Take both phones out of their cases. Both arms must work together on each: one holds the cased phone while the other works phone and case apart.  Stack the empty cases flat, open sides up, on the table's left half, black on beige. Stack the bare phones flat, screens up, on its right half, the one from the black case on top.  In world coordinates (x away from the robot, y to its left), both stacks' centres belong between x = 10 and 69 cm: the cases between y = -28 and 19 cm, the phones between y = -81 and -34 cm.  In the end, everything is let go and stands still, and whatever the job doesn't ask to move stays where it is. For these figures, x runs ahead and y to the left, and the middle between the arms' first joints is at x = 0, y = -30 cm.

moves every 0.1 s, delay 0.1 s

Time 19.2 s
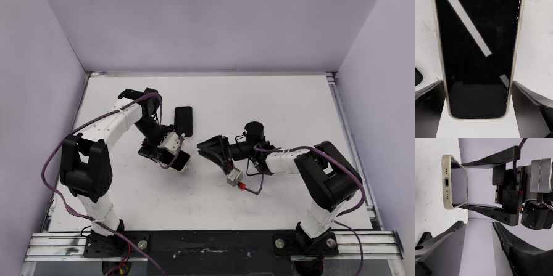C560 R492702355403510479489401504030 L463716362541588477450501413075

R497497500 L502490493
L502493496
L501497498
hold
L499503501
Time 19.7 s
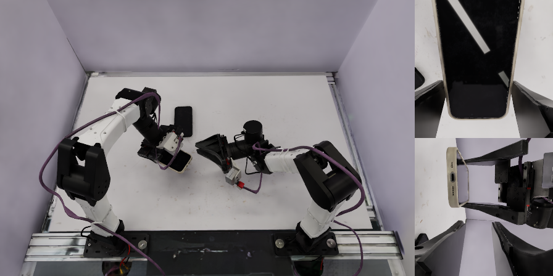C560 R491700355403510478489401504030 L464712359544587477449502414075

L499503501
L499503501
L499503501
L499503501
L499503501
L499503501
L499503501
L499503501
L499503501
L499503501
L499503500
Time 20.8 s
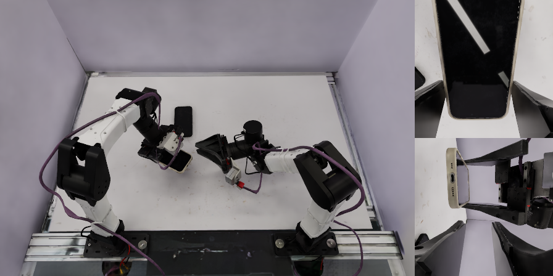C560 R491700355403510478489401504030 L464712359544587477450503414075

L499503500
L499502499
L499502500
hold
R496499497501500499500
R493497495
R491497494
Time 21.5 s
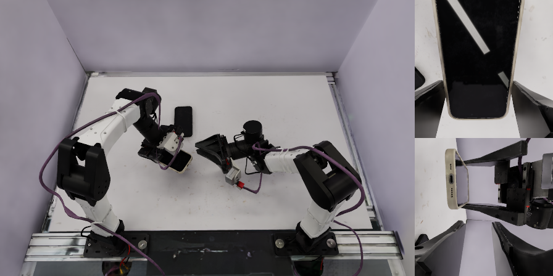C560 R490700355403510478489401504030 L464712359544587477450502414075

R492498495502501498500
R494500497502501498500
R495501498503501498500
R496501498503501499500
R496502498503501499500
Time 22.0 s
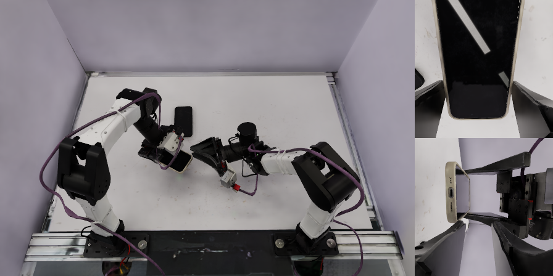C560 R487701353403512477487401504030 L464713359544587477450502414075

R498501499503502500500
hold
hold
R502500501
hold
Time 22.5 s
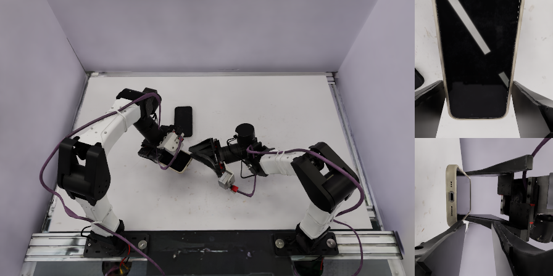C560 R486702352403513477486401503030 L464713359543587477450502414075

hold
hold
R502501499
R502501498
R501501499
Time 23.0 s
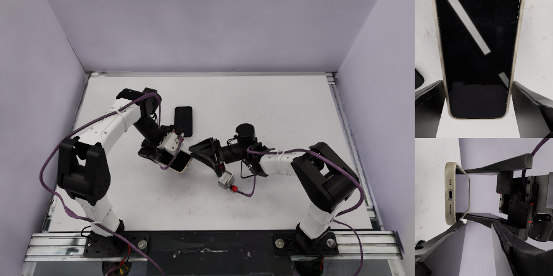C560 R486701353403513478487401501030 L464713359543587477450502414075

hold
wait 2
R501502500
R501506500
R502509500
R502512500
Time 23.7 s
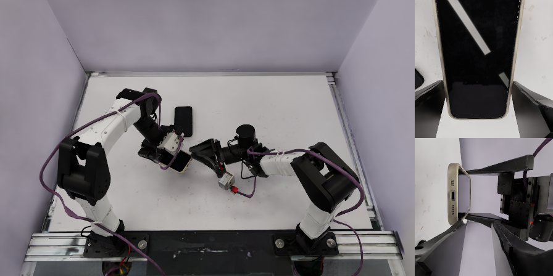C560 R486702352403513479487401501030 L464713359543587477450502414075

R501513501
R501516502
R501517502
R502515502
R502514501498500498500
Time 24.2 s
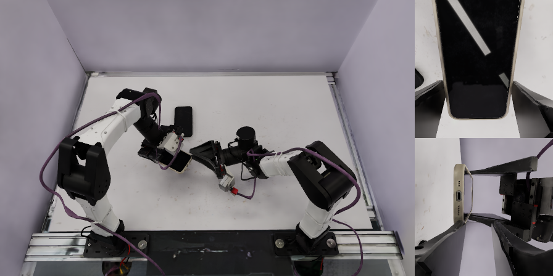C560 R486704352403512479488401499030 L464713359543587477450502414075

R502513501497499498500
R501513500496499497500
R501513500496499497500
R501513500495499497500
R501512500495499497500
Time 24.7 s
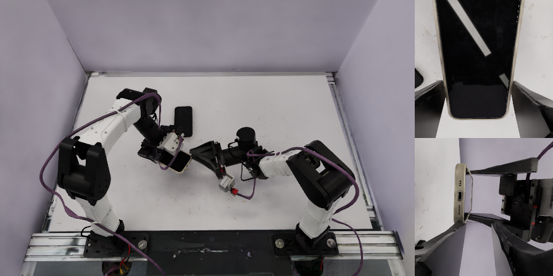C560 R486704352403512479488401497030 L463713359543587477450502414075

R501510499495499498500 L502499499
R500506498497499498500 L502499499
R500502499 L502499499
L502499499
R500497500 L502499499
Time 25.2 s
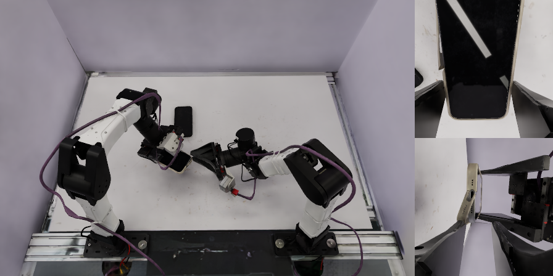C560 R487708352403514478486401501030 L463713359542588477450501414075

R499495500
R499493501502500502500
R499493501502500502500
R499493502502500502500
R499493502502500502500
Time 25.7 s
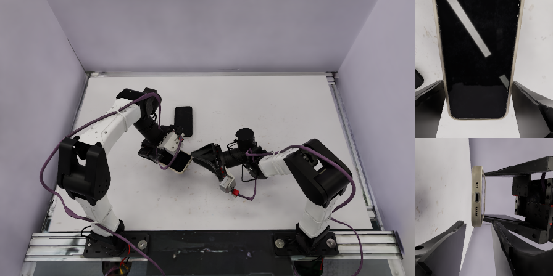C560 R487709352404515477484401503030 L464713359543587477450502414075

R499493502502500502500
R499494502502501502500
R499495501
R499496501
hold
hold
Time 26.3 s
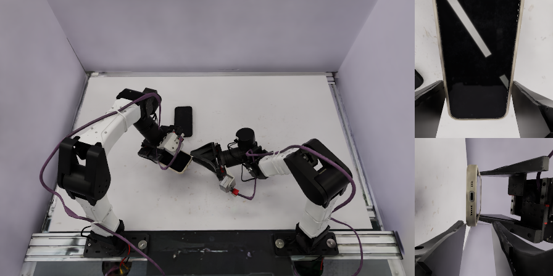C560 R487708352403513477486401502030 L464713359543587476450502414075

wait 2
R503499502
R507499503
R510494504
R513490503
R512484501
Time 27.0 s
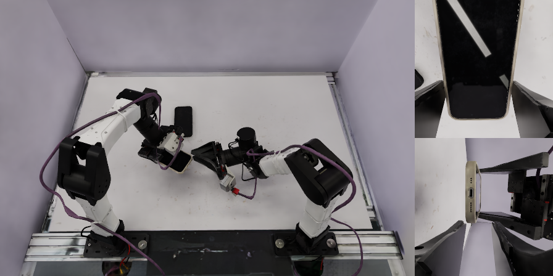C560 R488707353403513479486401502030 L464713359543587476450502414075

R509482497
R503486494498497497500
R499490495497497497500
R499496496497497497500
R500502495497498497500
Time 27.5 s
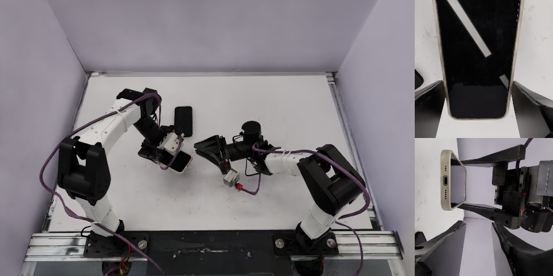C560 R490699354403512480488401500030 L464713359543587476450502414075

R501505495497498497500
R501503495498498498500
R501502496499498498500
R501501497
R500500497
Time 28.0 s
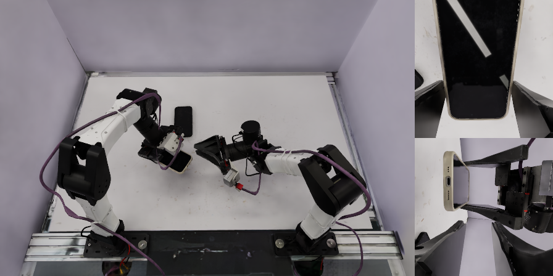C560 R490700354403514480485401502030 L464713359543587476450502414075

R500499498
R500500498
hold
hold
hold
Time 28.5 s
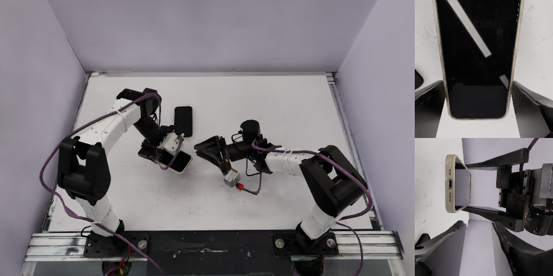C560 R490700353404515478484401502030 L464713359543587476450502414075

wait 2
R496500500500500501500
R492501499500500502500
R491502499
R489505498499500502500
R489511499
R491515500497501500500
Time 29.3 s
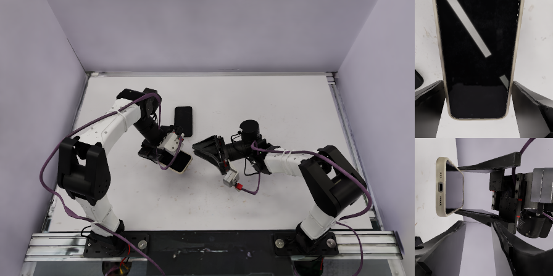C560 R488698353403512477488401499030 L464713359543587476450502414075

R492516501
R493516501498502500500
R495515501497502500500
R496515501497502499500
R498515501497502498500
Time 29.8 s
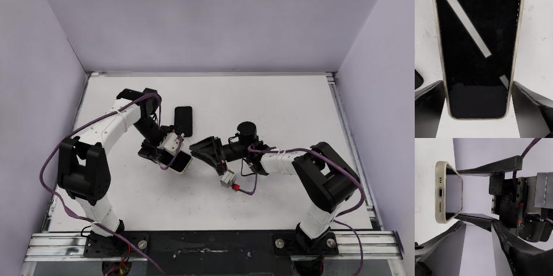C560 R486699352404510476490401498030 L464713359543587476450502414075

R499515500496502498500
R499515500496502498500
R499515500496502498500
R499515500496502497500
R500512499497502497500
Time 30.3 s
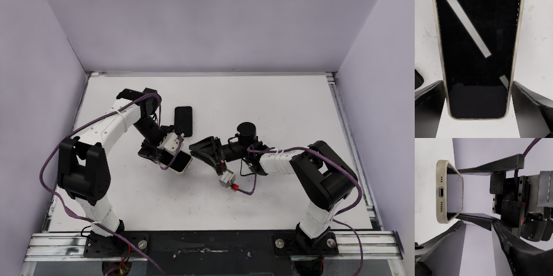C560 R486700353403510476490401499030 L464713359543587476450502414075

R500507499
R501504499
R501502499
hold
hold
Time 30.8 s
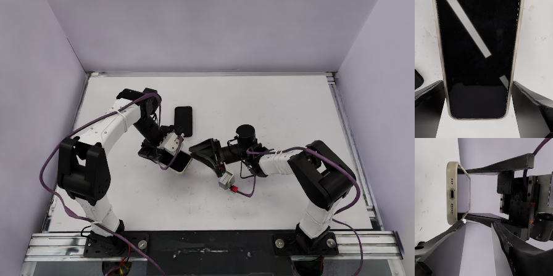C560 R486703353403511478488401501030 L464713359543587476450502414075

hold
R501504499
R501507500
R501509500
R501510500
R501509501
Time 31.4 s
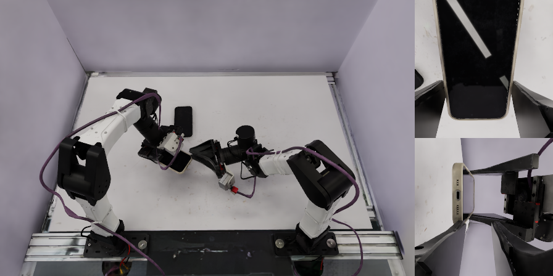C560 R486704352403512478487401503030 L464713359543587477450502414075

R501511501
R501513500
R502513500
R502510500
R501506500 L502499501
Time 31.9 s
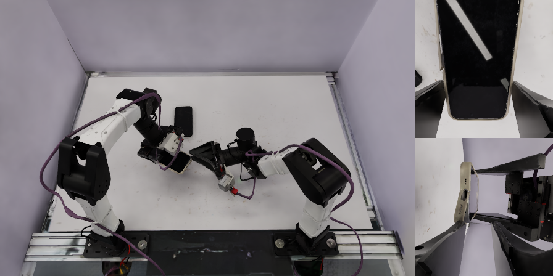C560 R486707352403512478488401502030 L463713359542588476450501414075

R501504501 L502499501
R501504501 L502499501
R501504501 L502499501
R501502500
hold
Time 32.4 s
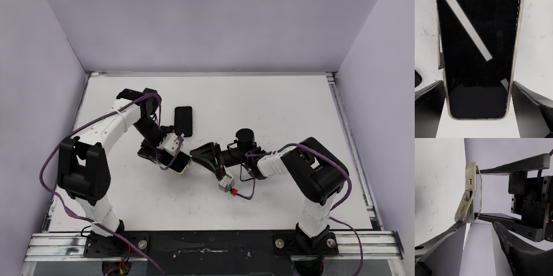C560 R486708352403512478487401502030 L463713359542588476450501414075

hold
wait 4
R496499498
R492498497
R489498498
R486498497500500499500
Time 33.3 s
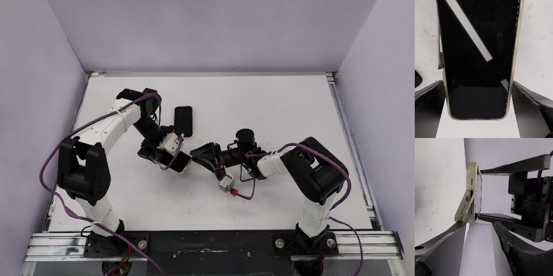C560 R486708352403512478488401501030 L463713359542587476450501414075

R482498496
R481497497
R484497499
R487497500 L501500502
R491499501 L500500503
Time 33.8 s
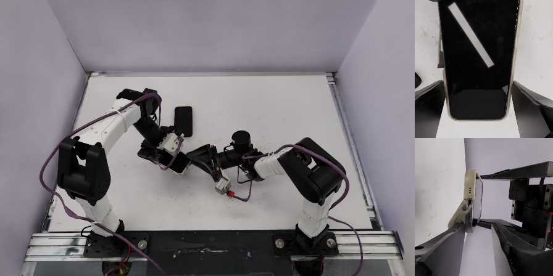C560 R483709351403513477487401500030 L463713358543587476450500414075

R492502502 L500500503
R493504502499500499486 L500500502
R494505502499500499486 L500500502
R494502501500500500473
R494498501501500500482
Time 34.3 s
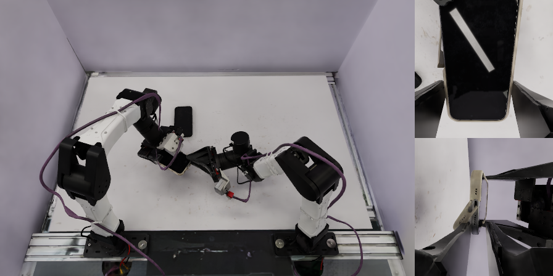C560 R483711351404513477486401502017 L463713359543587476450501414075

R494496501501500501490
R494495501501500501491
R494495501501500501491
R494495501501500501491
R496489502
R499484502
R499479502
R498473502
R498469502
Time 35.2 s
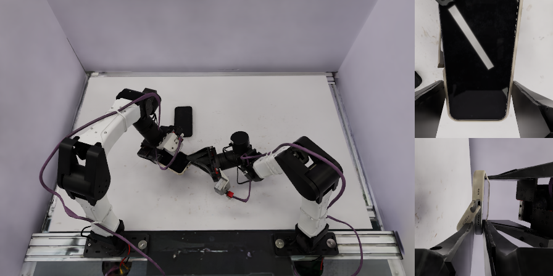C560 R483712351404514477485401502009 L463713359543587476450501414075

R497465502
R497467502503500503491
R497470502504500503492
R497474502504499503492
R497476501504499504493
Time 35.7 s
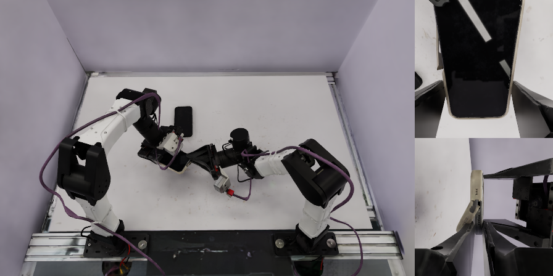C560 R483708351404516477483402505008 L464713359544587476450501414075

R497476501505499504493
R497477501505499504493
R497477501505499504493
R497479501505499505493
R498482500506499505493 L499502500
